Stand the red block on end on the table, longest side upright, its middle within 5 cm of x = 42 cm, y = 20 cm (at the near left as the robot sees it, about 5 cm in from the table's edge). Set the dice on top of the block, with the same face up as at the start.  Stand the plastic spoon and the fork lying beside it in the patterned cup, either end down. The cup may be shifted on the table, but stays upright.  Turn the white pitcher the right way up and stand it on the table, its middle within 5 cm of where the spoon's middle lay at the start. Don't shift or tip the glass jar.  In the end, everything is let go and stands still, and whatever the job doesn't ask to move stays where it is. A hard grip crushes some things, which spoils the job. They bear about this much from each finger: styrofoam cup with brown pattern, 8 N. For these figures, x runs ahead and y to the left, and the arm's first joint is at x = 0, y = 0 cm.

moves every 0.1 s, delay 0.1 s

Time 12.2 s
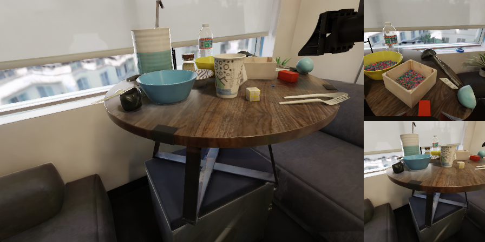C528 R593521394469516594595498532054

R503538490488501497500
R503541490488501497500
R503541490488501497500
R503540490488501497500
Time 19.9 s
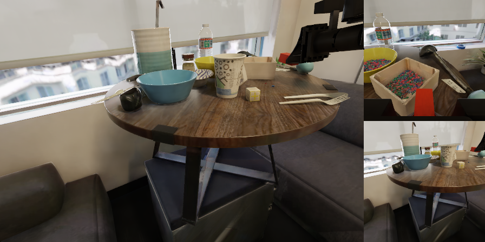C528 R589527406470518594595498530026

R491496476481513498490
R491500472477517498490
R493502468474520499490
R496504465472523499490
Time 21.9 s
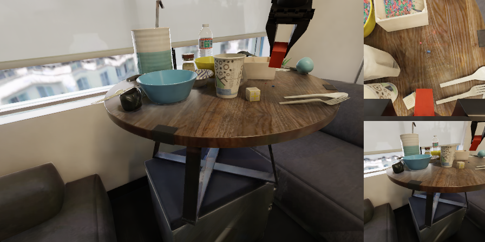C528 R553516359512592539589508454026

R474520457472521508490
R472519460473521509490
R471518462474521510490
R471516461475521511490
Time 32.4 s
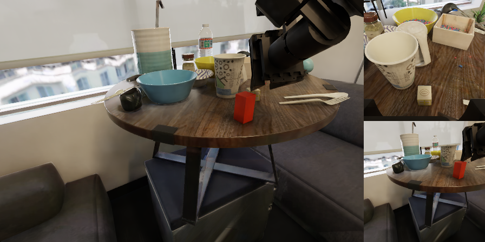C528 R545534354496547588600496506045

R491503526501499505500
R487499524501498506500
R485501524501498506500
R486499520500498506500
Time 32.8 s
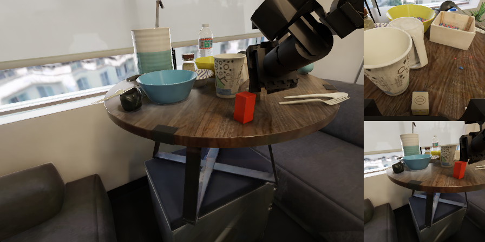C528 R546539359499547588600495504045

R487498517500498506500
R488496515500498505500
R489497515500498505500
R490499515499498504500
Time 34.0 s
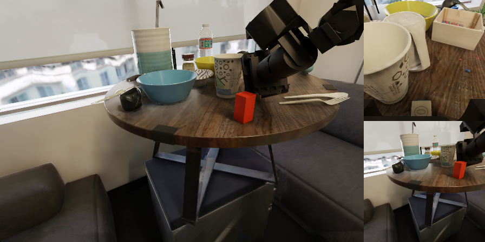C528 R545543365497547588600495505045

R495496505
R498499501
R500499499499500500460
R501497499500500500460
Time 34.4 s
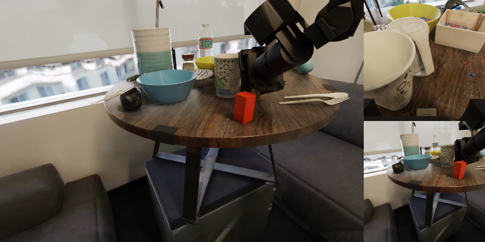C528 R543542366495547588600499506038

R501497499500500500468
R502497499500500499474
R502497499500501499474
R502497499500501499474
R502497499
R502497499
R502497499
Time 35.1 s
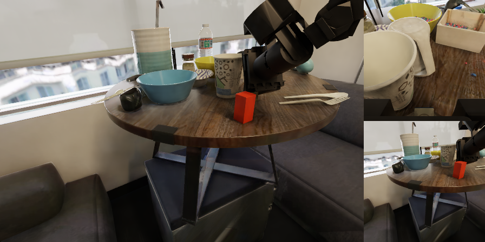C528 R543542366495547588600499507026

R502497499
R502497499
R502497499
R502497500
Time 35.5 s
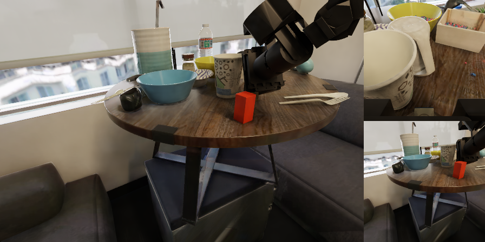C528 R543542366495548588600498507026

R502497499
R502497500
R501497500
R502497500
R501497500
R501498500
R500498500
R499498500
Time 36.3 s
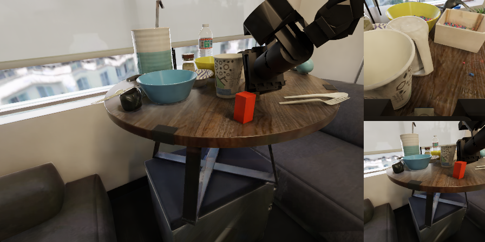C528 R544542366496548588600497506026

R499498500
R499498501
R499498501
R499498500
R499498500
R499498501
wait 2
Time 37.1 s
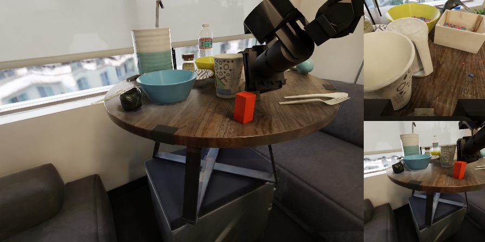C528 R544541366496548588600497506026

hold
R497487501502500503490
R495473503503500505490
R494463499504498506490
R494460494503497504490
R492464482501492501490
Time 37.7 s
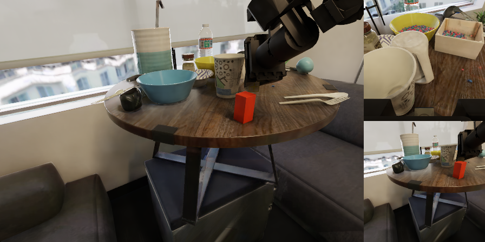C528 R543533367494544590600503506026

R491471472499489497490
R484476458498483495490
R480480449498478493490
R479488448497477492490
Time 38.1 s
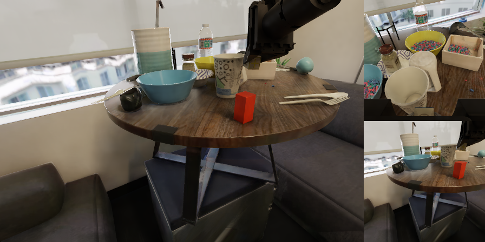C528 R538517361484539591599508514026

R480495452496477492490
R483502459496480491490
R484508460496480490490
R483511459496479490490
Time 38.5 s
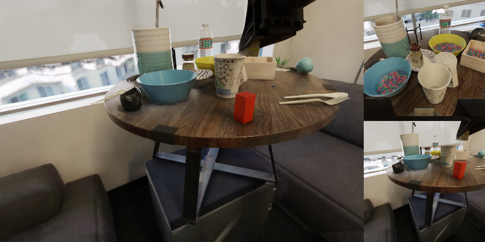C528 R531509348468538587595508532026

R485524464496481490490
R489534471496484489490
R494537480496488490490
R496538487497492491490
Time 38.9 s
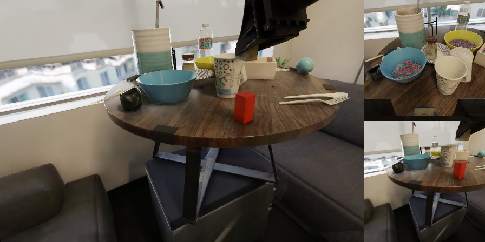C528 R527511339458541581590504544026

R495538491497493493490
R495540492497494493490
R495541492497494493490
R495537492497494493490
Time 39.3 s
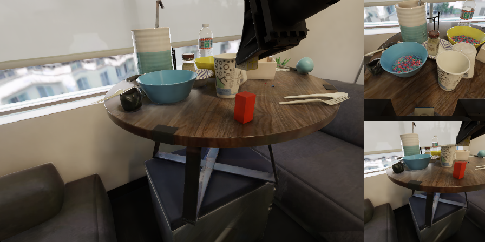C528 R528515338458543580589502545026

R495533492498494494490
R495532493498494495490
R495533493498494495490
R496533493498495495490
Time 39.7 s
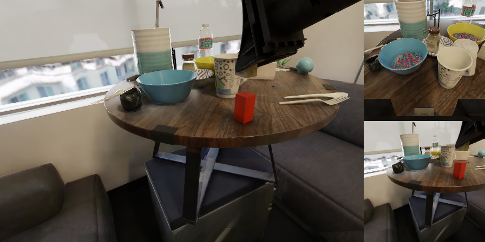C528 R527518338458544580589502546026

R496532493498495495490
R496529493498495495490
R496526493498495495490
R496525493498495495490
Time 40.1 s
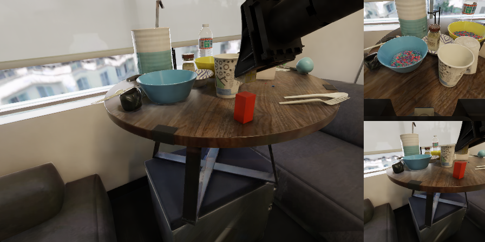C528 R527520338458544580589502546026

R497525493498495495490
R497525493498495494490
R497525492498495494490
R498523493498495494490
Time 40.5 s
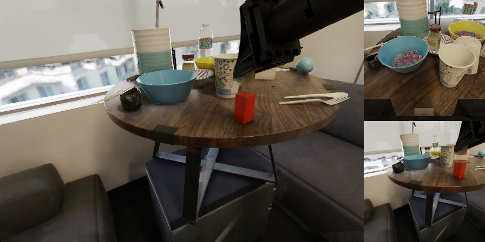C528 R527521338458544579589501546026

R499515495498496496490
R499504498
R498498500
R499497501
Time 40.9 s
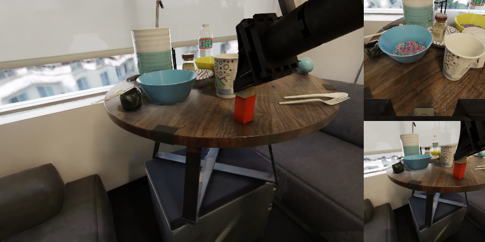C528 R527527336457548577587498550026

R500497501
R500497501
R500497502
R500497502
R500497502
R500497501
R500498501
R499498501
R499498501
R499498500
R499498500
R499498500
R499498500
R499498500
R501491502501500503490
R502483504501500505490
R503479504502500505490
R505476505502500506490
R506486505502500504490
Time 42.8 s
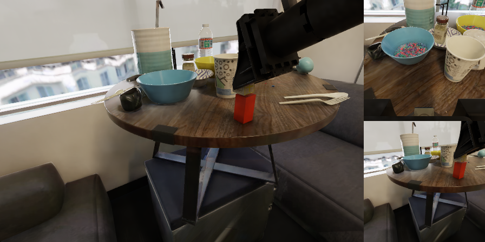C528 R526524336455546576586500551026

R506498504501501501490
R507508502500500498490
R507513500499500496490
R508516500499500496490
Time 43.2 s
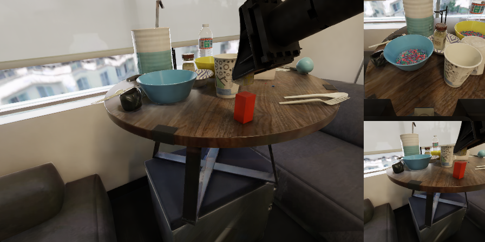C528 R526521337454544577586502551026

R508519500498500495490
R508522500498500494490
R508521500498500495490
R508520500498501495490
R508519501499501495490
R508518501499501495490
R508518501499501495490
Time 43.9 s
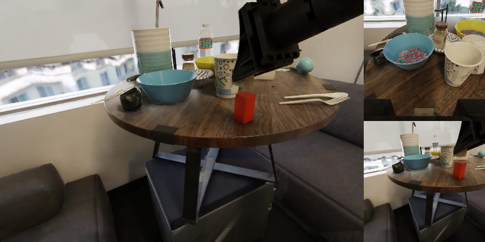C528 R526522337454545577586501551026

R508517501499501495490
R508515501499501496490
R506510501
R504504501
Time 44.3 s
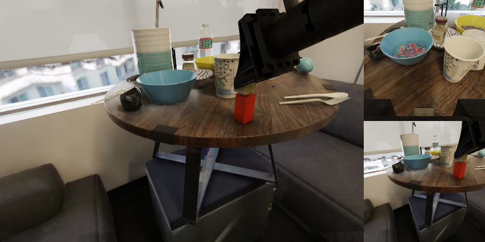C528 R527526336456547576586499551026

hold
R500498501
hold
hold
hold
hold
R500498501
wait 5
R500499500500500500538
R500498500500500500538
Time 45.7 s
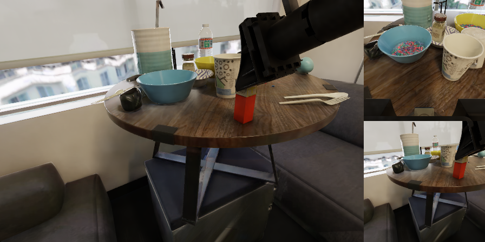C528 R528526337456548576586498551027

R500487499501500503536
R501476498502500505514
R503470493502500505500
R506466488502500505500
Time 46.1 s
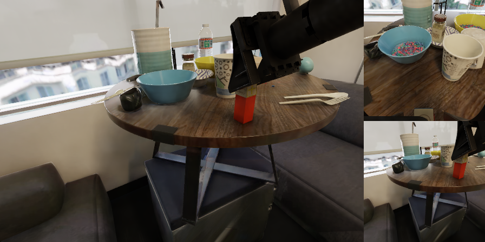C528 R528526337456547576586499551064

R510470483500498503500
R516479479497497499500
R517490476494492495500
R517497476491489492500
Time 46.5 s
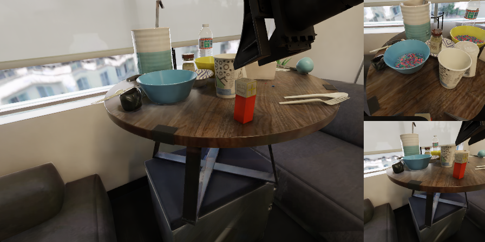C528 R530515336453542578586503550064

R515503478488483490495
R514506480486479488495
R516510484485476486500
R517510487485475485500
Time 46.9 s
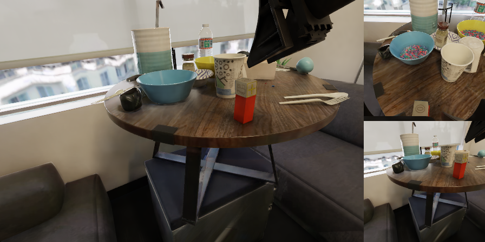C528 R534515333449552569580501560058

R515512489485474484494
R514513491485473484494
R516514496486472485492
R521520500486472483500
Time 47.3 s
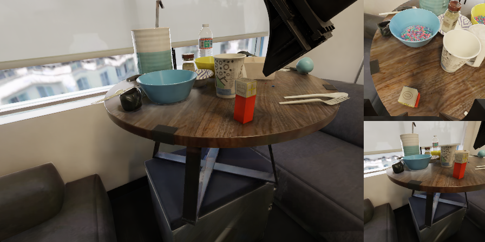C528 R541518335447566553568497573050

R526523503486472482493
R528520504486471482500
R529515506487471482495
R529512507487472483500
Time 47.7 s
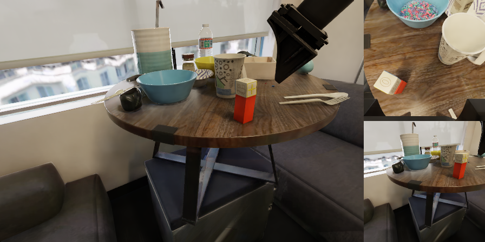C528 R550524342451580535552494585042

R530513507488473482500
R530513505488476483500
R526512501489480485500
R522509498490483488500
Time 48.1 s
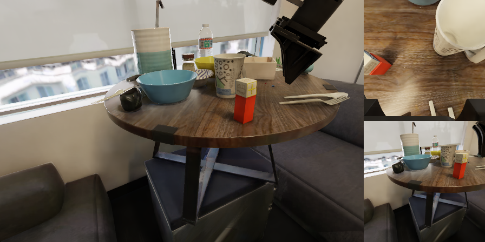C528 R560527351460589521533493594041

R517506497491485490500
R513504497492488492500
R510503498493490494500
R508502496494492496500
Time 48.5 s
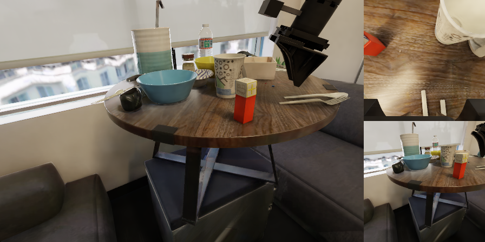C528 R566530353468594513521494598041

R507502495494494496500
R506502495494495497500
R505503496494495497500
R506503496494496496500
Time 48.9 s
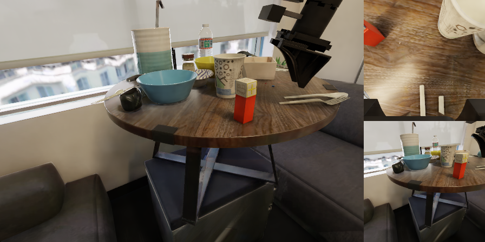C528 R568531354471595510516495599041

R505503496495496497500
R502501496495497498500
R501499495496498499500
R500498495496499499500
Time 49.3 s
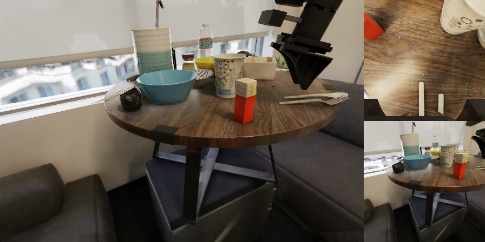C528 R570532354474596507513496599041

R499498496497499499500
R499498496497499499500
R499498496497499500500
R499498496497499500500
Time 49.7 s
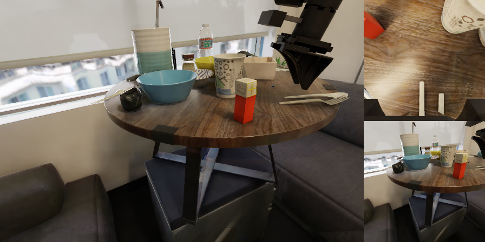C528 R570532354474596506513497599041

R499499496
R498500497
R498501497
R498501498
